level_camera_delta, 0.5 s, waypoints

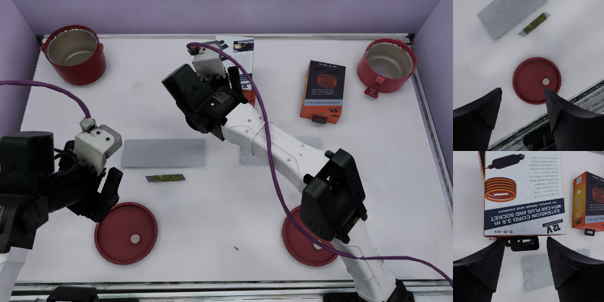R 17 717 477, 26 51 82, 93 -35 -8, 57. L -227 655 218, 34 78 53, 84 0 -54, 62. Camera 854, 2 91 42, 100 -2 0

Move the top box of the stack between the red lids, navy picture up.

R499514499497499499485 L500500500500500500501
